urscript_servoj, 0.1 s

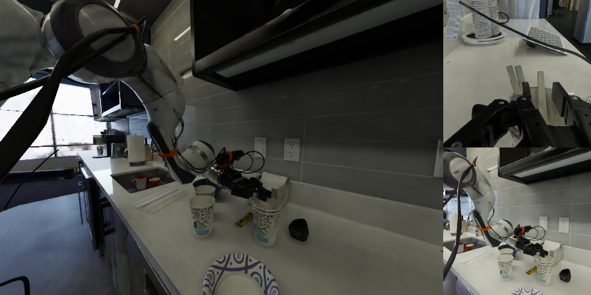R joints 0 29 10 -110 -81 88 -39, 593 -177 146, 1 -99 -16, -100 -1 0, 31. Camera 186 -359 340, 74 67 -10, 67 -74 0
servoj([-0.0045, 0.5130, 0.1697, -1.9147, -1.4189, 1.5399, -0.6721])
rq_move(166)

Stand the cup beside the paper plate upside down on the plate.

servoj([0.0263, 0.4692, 0.2036, -1.9218, -1.3771, 1.4997, -0.7059])
rq_move(167)
